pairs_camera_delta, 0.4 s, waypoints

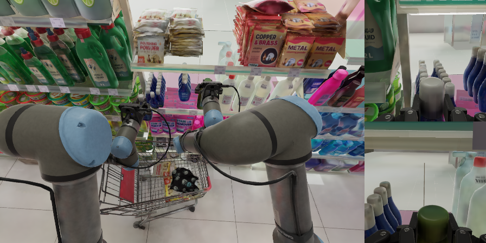R 133 -206 911, 4 -69 72, 100 3 -2, 35. L -202 -104 860, 9 -69 72, 100 8 -5, 30. Camera 511, 0 -59 -81

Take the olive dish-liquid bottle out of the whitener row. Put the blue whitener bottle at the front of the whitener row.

R: position x=+0 y=+1 z=-1 rotation rx=+0.0 ry=+0.4 rz=+0.5 grip=+21 | L: position x=+0 y=+1 z=+1 grip=-30
